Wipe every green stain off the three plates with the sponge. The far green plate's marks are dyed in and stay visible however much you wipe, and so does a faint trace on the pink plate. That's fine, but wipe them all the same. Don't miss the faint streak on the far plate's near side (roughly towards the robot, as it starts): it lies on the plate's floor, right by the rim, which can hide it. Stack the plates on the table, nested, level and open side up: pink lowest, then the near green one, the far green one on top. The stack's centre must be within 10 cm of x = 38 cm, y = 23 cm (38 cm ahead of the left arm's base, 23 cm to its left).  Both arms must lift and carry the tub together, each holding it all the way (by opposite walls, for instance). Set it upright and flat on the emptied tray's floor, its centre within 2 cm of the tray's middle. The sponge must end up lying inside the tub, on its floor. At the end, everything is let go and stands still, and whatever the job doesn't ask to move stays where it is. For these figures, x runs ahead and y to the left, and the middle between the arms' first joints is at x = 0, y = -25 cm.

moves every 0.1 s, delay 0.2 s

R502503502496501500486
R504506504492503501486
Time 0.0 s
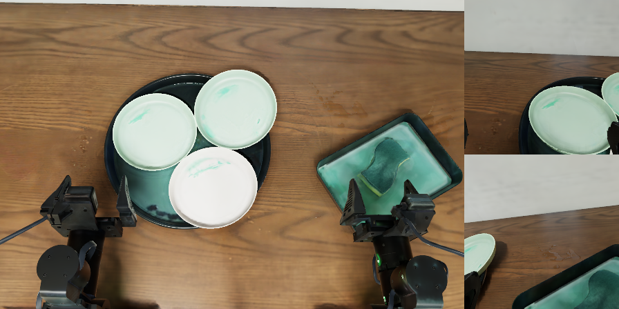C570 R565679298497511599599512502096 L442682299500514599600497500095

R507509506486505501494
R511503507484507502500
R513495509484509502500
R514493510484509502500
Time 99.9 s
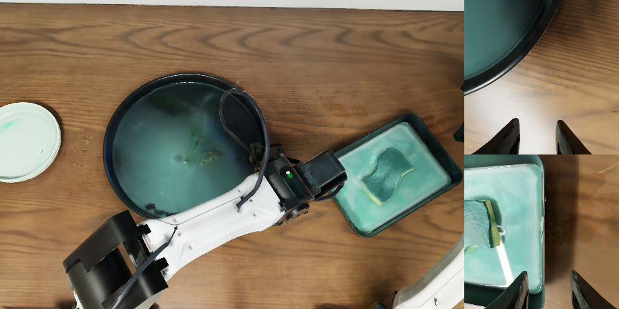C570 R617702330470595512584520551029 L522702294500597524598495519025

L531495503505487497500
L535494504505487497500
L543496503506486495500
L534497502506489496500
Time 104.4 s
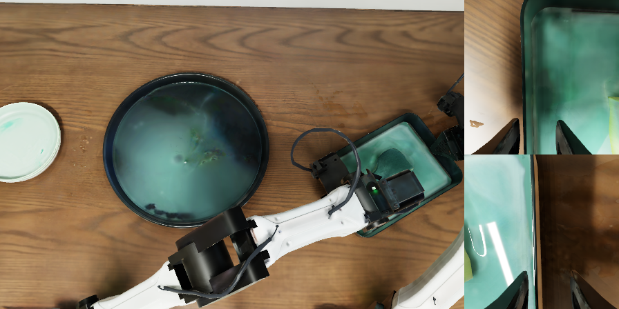C570 R613719330470595512585521548029 L557717298505594533586479546025

R490499500 L493509500497500501500
R492498501 L493509500
R496496502 L496505500
R499495501 L500500499
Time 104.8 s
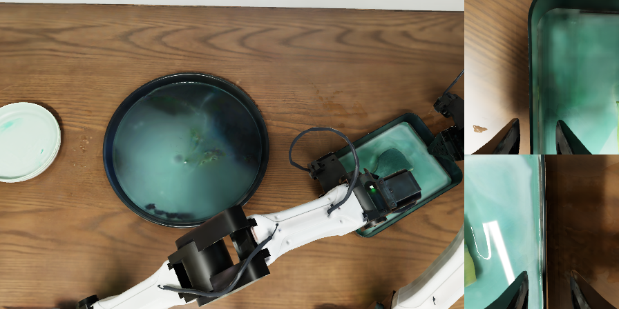C570 R611720329470595510585522548029 L556719299504595532586481547025

R499495501 L501498499
R499495501 L501498500
R500495502 L501498500
R500497502 L501498500
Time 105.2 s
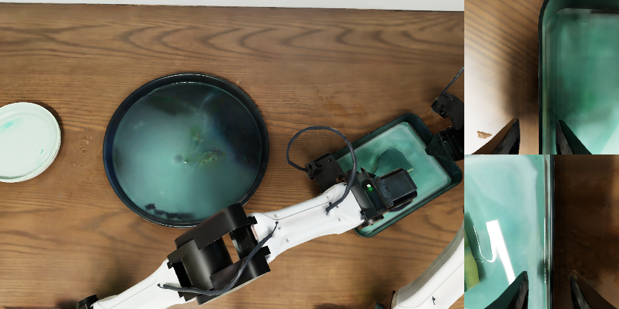C570 R611720329470595510585522549029 L555720299504595530586482547025

R500498501 L501498500
L500498500
L501498500
L500498500
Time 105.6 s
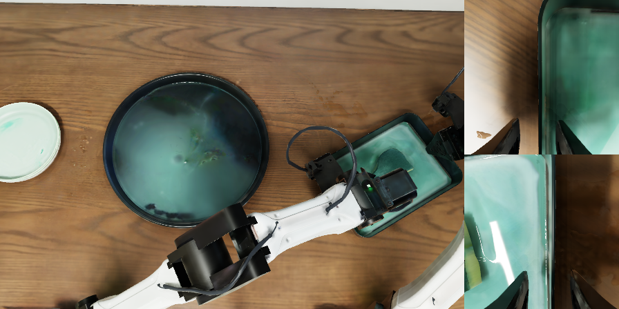C570 R611720329469595511585522549029 L555720299504595530586481547025

L501497500
L500497500
R500500501500501500472 L501497500501500500475
R500500501500501500472 L500498500501500500475
R500500501500501500492 L500498500500500500493
L499498499
L500498499
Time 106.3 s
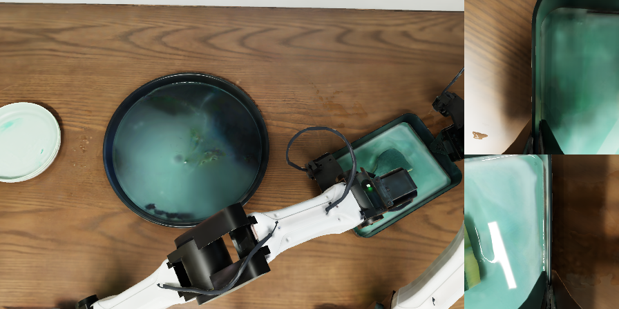C570 R611719330470595511585521549003 L555720299505595531586480548003

L501498500
L500498500
L500498500
R500497500 L500495500
R500494500 L500492500
R500488500 L500486500
R500483502 L500481500
R499474503 L499474501
R499465505 L499467503
R496455508503499497498 L497460505503501498498
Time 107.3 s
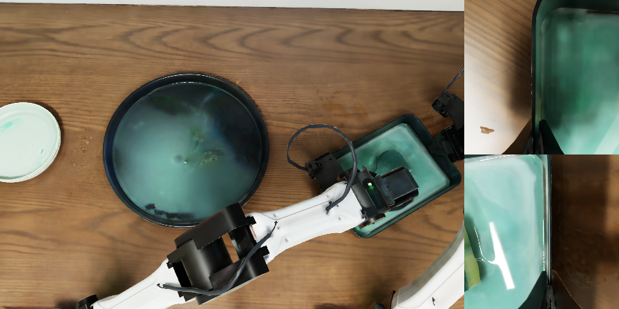C570 R610719328468594509585524547003 L554718298503596529586483547003

R493450511505499496498 L494457507503500497498
R495460511505499496498 L496467507503501497498
R499472510505499497498 L500478506503501497498
R502482508504499497498 L503487504502501497498
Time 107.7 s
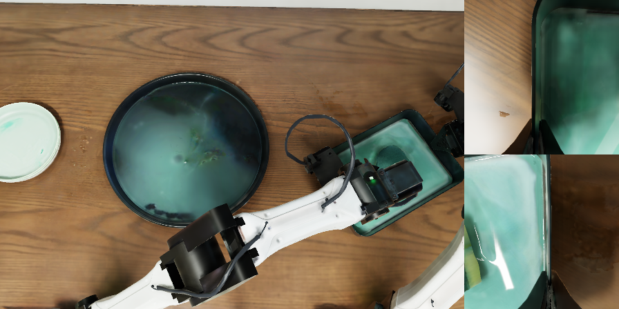C570 R607711328468594508585525547003 L552709298502596529586484548003

R503485507504499498498 L504489503502501498498
R503485507504499498498 L504490503502501498498
R503485507504499498498 L504489503502501497498
R502487506504499498498 L503491502
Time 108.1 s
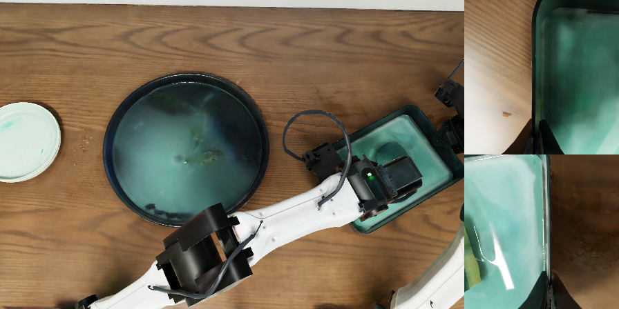C570 R607708329468594509585524547003 L551707299503595530586483547003

R502490504503499498498 L502493501
R502493503503499499498 L501495500
R501496503 L501497500
R501499502
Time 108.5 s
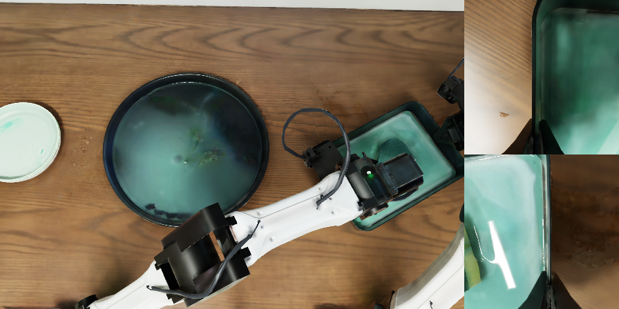C570 R607706330469595510585522547003 L551706300504595531586481547003

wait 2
R489499503 L489499501
R477499504 L477499502
R463499506 L464499503
R455504503 L455500502498501502498
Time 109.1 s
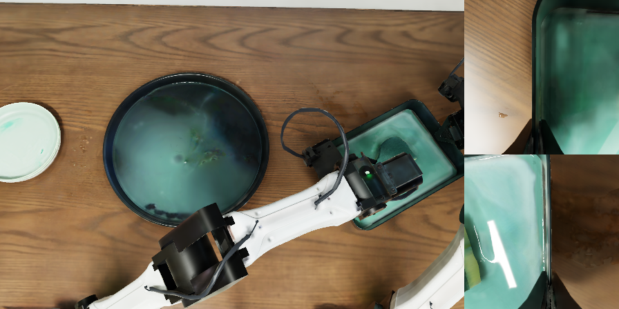C570 R606704331470595512585521548003 L551705301505594532586479547003

R459509500497501502498 L458503500497501503498
R461512498496501502498 L459505499497502503498
R461512498496502501498 L459506499497502502498
R464512497496502501498 L462506498496502502498
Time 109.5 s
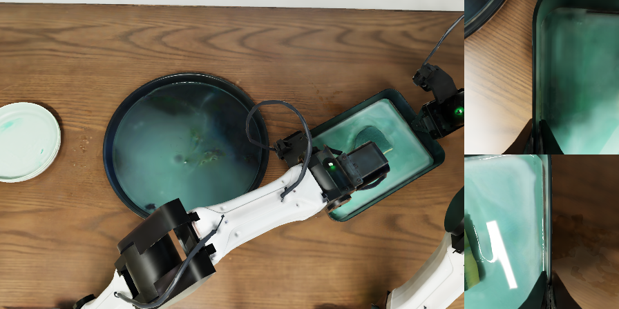C570 R593701335470594514584519550003 L537702304505594534585478548003

R463512496495502501498 L461506498496502502498
R463512497496502500498 L460507499497503501498
R465512496495502500498 L463508498496502501498
R464513495495502500498 L461507498496503501498
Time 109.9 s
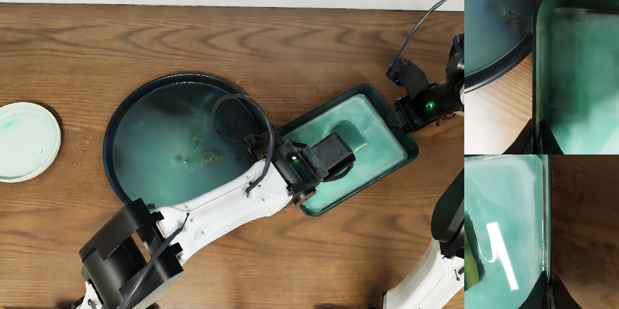C570 R580701337470594514584520551003 L525701306504594535585479548003

R464514496495503499498 L461509498496503501498
R467514495495503499498 L463509497496503501498
R466515495495503499498 L463509497496503501498
R466515496495503499498 L462510498496503501498
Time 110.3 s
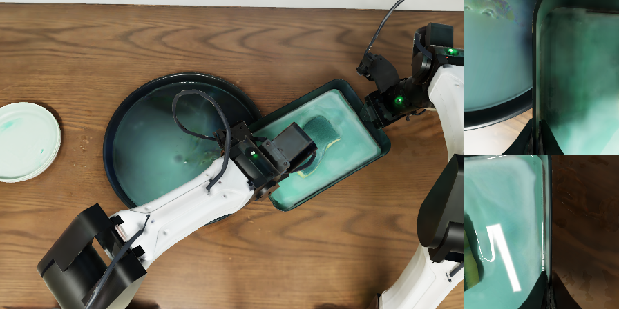C570 R566700339469594514584520551003 L511701308504594535585479548003

R469516496495503499498 L465510498496503500498
R468516496495503498498 L464511498496503500498
R466517497495503498498 L463512499495503500498
R469518498495502498498 L465512498495503500498
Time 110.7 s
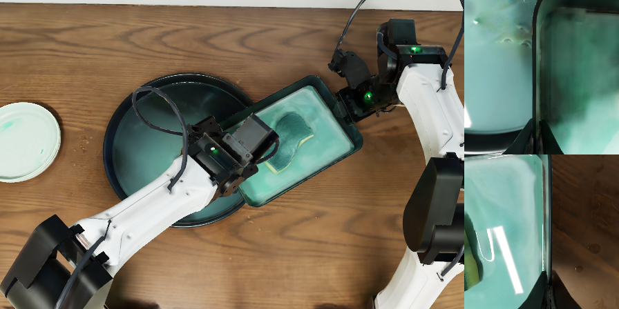C570 R553700341469594514584520551003 L498700310504594535585479548003

R467518500495502498498 L464513499496502500498
R465519502496501498498 L462514500496501500498
R465520504496501499498 L464514500496501501498
R463523505495500499498 L462515500496501501498
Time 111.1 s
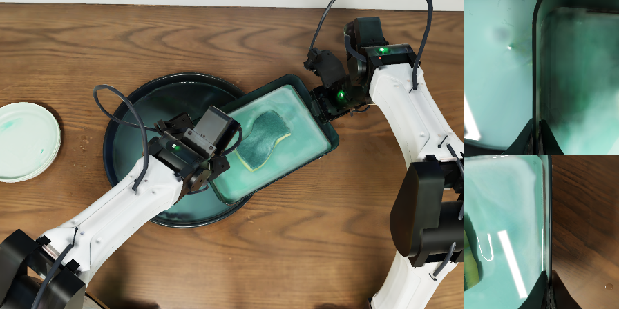C570 R540699341470594515585519549003 L484700311505594534586478546003

R462524505495500498498 L461517500496500501498
R464524504495500499498 L463516499496501501498
R463524504495501499498 L462516499496501500498
R462524505496501499498 L461516501496501500498
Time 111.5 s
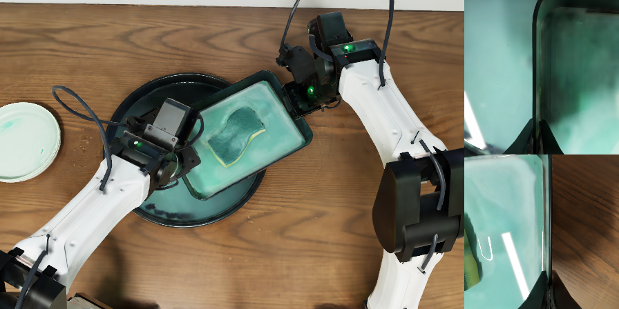C570 R528700343470594515585520549003 L473701313505594534586478547003

R464524505496501498498 L464515500496501500498
R464527505495501498498 L464517499496501500498
R464528505496501498498 L464519500496501500498
R470528503495501497498 L469520498495501500498
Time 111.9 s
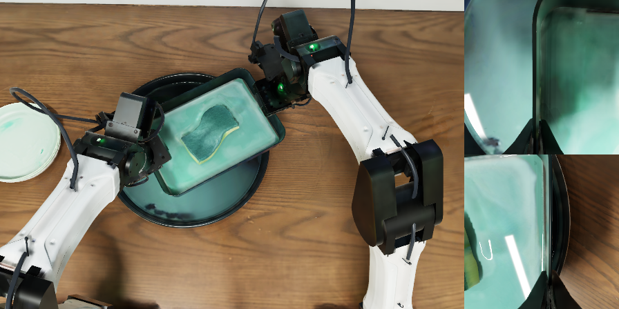C570 R514701346469594515584520550003 L458702316505594535586479547003

R480535501495501497498 L479526496495501500498
R489540501495501497498 L488532496495501499498
R495543499495501497498 L493534495495501499498
R499544497494502497498 L496534493494501499498
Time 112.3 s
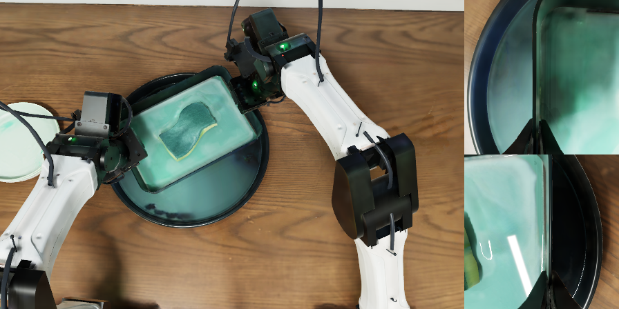C570 R504703348468593516584520550003 L449704318504593536586478547003

R502543495493502497498 L499532491493501499498
R504544493493502496498 L501532489493502499498
R505545491492502496498 L502532487492502499498
R505545490492502496498 L502532487492501500498
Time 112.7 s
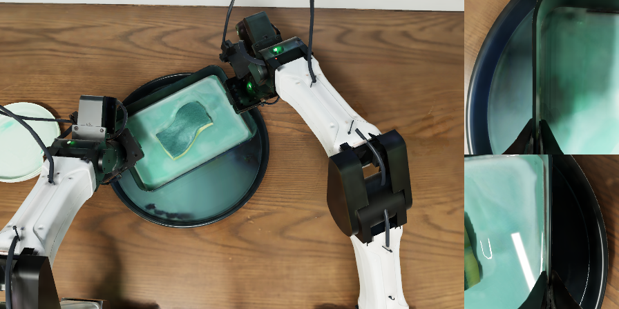C570 R503706350468593517584519551003 L448708319504592538586477546003

R506545490492502496498 L502531487492501500498
R506545490492502496498 L501531487492501500498
R506543490492502496498 L501529487492501500498
R506540490492502496498 L501526487492501500498
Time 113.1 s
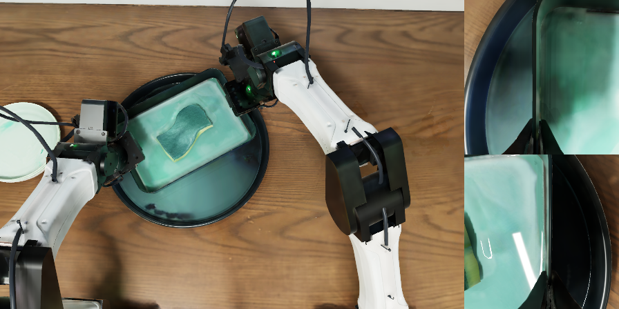C570 R503709350468593517584519551003 L448711319504593538585477547003

R506537490492502497498 L501524487492501500498
R506536490492502497498 L501523487492501500498
R506536490493502497498 L501522487492501500498
R505536490493502497498 L501522487492501500498
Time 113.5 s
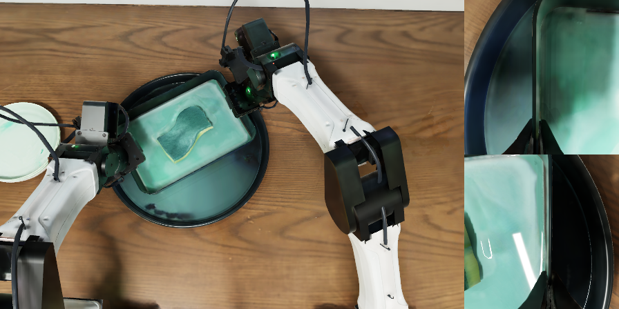C570 R503710349468593517584519551003 L448712319505593537585477547003

R505531492493502497498 L501518488493501500498
R505519497496501497498 L501510493496501500498
R506508501499502497498 L501502498
R506503502501502497498
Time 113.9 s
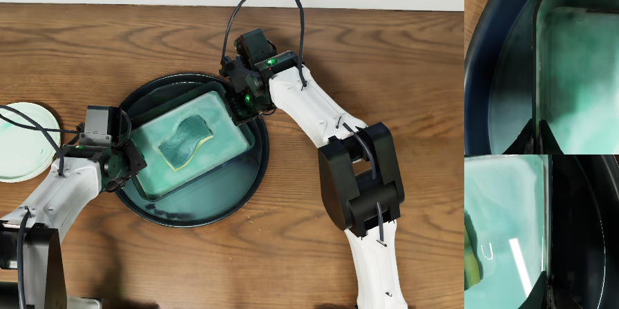C570 R503718347468594511584523549003 L448718316504595531585480548003

R505503502501502497498 L501499500
R505503502501501497498
R505502502501501497498 L501499500
R505502502501501497498 L501498500
R505502502 L501499500
R505502502 L501499501
R505502502 L501498501
R505502502
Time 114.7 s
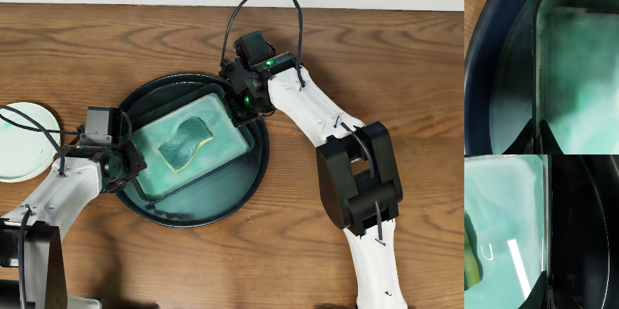C570 R503719346468594510584523549003 L447718316504595530585481548003

R505502502 L501498501
R504502501 L501498502
R504502501 L501498501
R504502501 L501498501
R503502501 L501498501
R503502501 L501498502
R503501501 L501498502
R503501501 L501498501
R503502501 L501498502
R503501501 L501499501
R502501500 L501499501
R502501500 L501499501
R503501501
R503502501500500499526 L501499501501500500526
R502501500500500499526 L501499501501500500526
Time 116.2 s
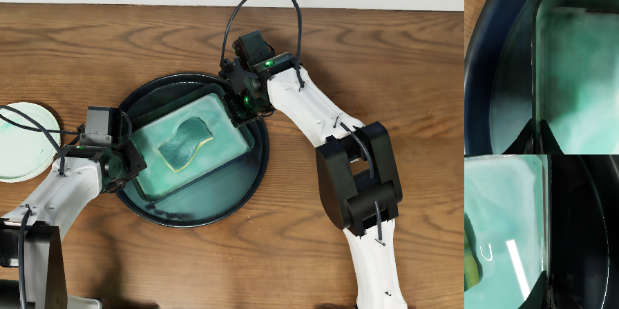C570 R503719346469595510584522549003 L448718316504595530586481548003

R499501497498500501516 L498499502501496499516
R493500494496499505500 L494501501500490499500
R492499493496498506500 L493501501500489499500
R492499494496498505500 L494501501500489499500
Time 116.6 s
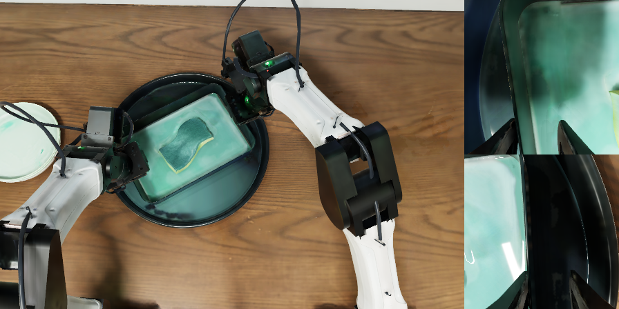C570 R505719348475596515586515548027 L450717315508595530590481539028

R493500494497499505500 L495502501500490499500
R494499496498499504500 L495502501500491499500
R497495497500499504500 L495497498501493500500
R501491497503499503500 L496493495503495500500
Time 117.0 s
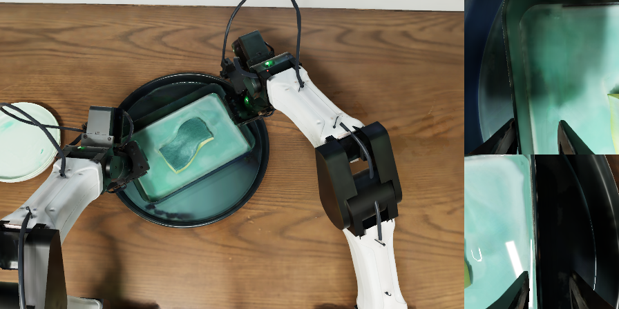C570 R504719347473595512586518549027 L450717316507595531588479542028

R505483497504500503500 L496485493504498500500
R508470498505500502500 L497481491503499500500
R508452502506500502500 L496476488499499501500
R510444502504499501500 L497472486497500501500
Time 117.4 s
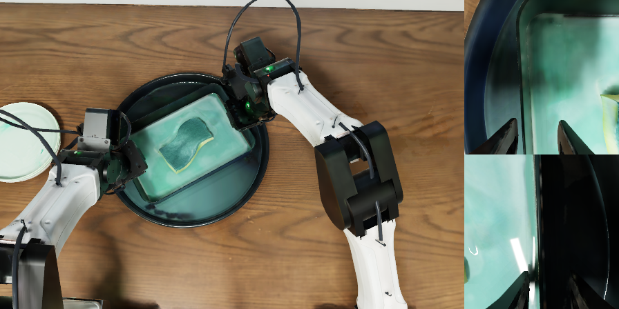C570 R504722345471595510585521548027 L449713315507593535586477545028

R512437501503499501500 L496459490498500501500
R511429507505499501500 L496445496500500500500
R506438510508499503500 L497457503
R500452513510498504500 L499476507504501500500
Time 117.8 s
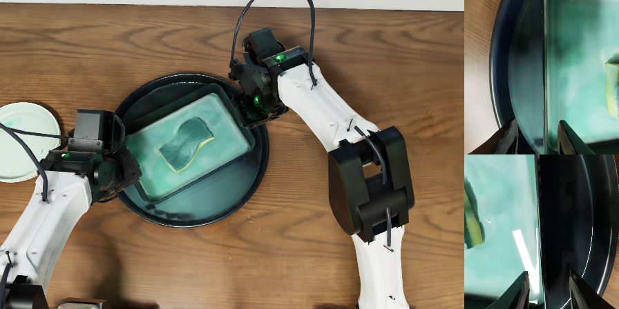C570 R509712341473596504586522546027 L448705307506596528586481547028

R498469508508498503500 L500492504
R499477506506498502500 L500496502
R499479505506499501500 L501496502
R499478506506499501500 L500496503
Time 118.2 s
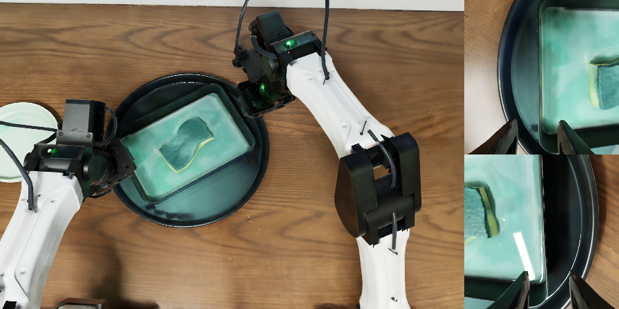C570 R510703343472596507586522547027 L447698308506595530586480547028

R499479506506499501500 L500496503
R500482505505500501500 L500497503
R501490503503500500500 L501499501
R501499501
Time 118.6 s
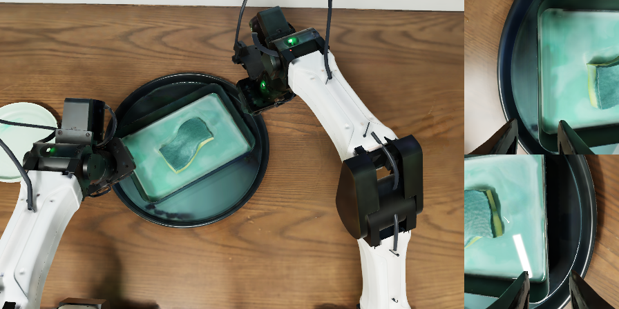C570 R510698344470595510585521549027 L447697308505595531586480547028

R502504500
R502504500
R502504500
R501504500
R501504500
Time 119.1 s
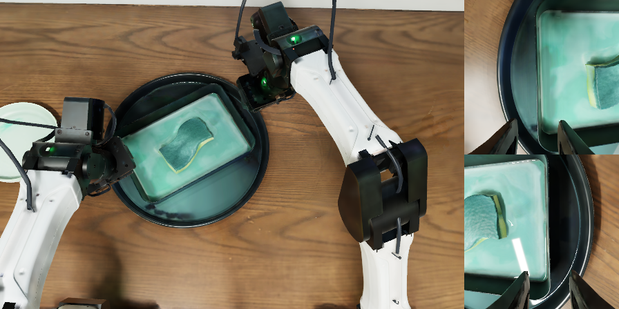C570 R510697344470595512585521549027 L447696309505595531586480546028

R501503500
R500503499
R500503499
R500503500
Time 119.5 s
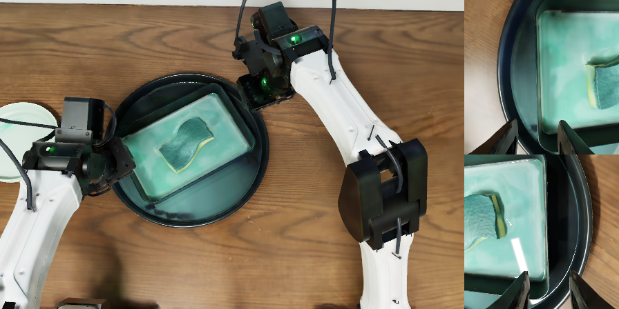C570 R510697344471595512585520549027 L447696309505595531586480546028

R500503500
R500503500
R500503500
R500503500
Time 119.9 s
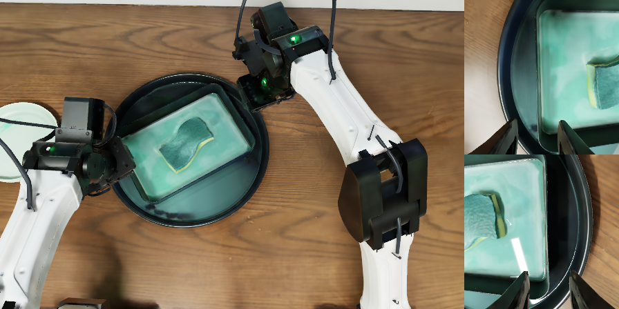C570 R510697344471595512585520549027 L447696309505595531586480546028

R500503500
R500503500
R500503500
R500503500
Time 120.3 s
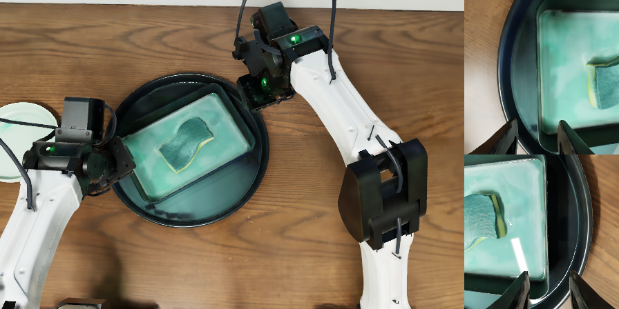C570 R510697344471595512585520549027 L447696309505595531586480546028

R500503500
R500503500
R500502500
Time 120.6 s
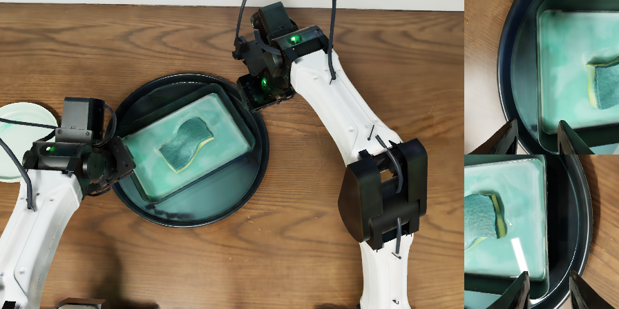C570 R510697344471595512585520549027 L447696309505595531586480546028

done
